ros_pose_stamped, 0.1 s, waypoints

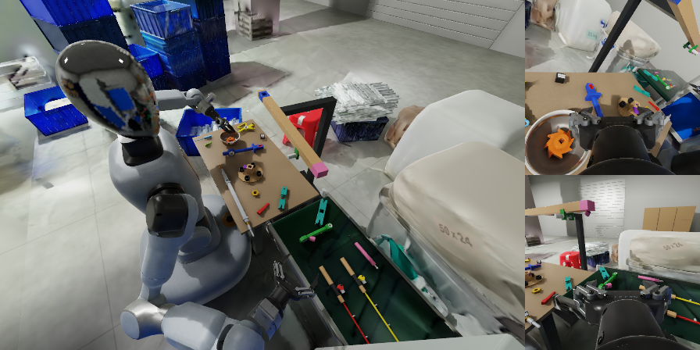R 303 -457 599, 90 35 -26, 36 -93 1, 102. L 403 360 538, 42 -76 -50, -53 -65 55, 102. Camera 75 -585 1304, 32 57 -76, 87 -49 0
right_pose: {position: {x: 0.3035, y: -0.4572, z: 0.5994}, orientation: {x: -0.780, y: -0.149, z: -0.598, w: 0.107}}
right_gripper: {position: 0.1018}
left_pose: {position: {x: 0.4034, y: 0.3597, z: 0.5376}, orientation: {x: 0.851, y: -0.166, z: 0.320, w: 0.383}}
left_gripper: {position: 0.1018}

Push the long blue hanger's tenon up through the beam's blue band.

left_pose: {position: {x: 0.4704, y: 0.3565, z: 0.5076}, orientation: {x: 0.872, y: -0.137, z: 0.221, w: 0.416}}
